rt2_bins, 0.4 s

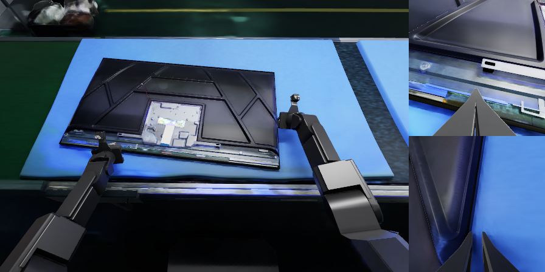R 639 -229 47, 57 18 -80, 4 -98 -19, 12. L 502 466 59, 82 8 -56, 10 -100 0, 0. Camera 141 98 806, 48 1 -88, 1 -100 0

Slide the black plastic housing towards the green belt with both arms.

0 128 131 128 129 128 129 217 129 131 128 128 128 128 255
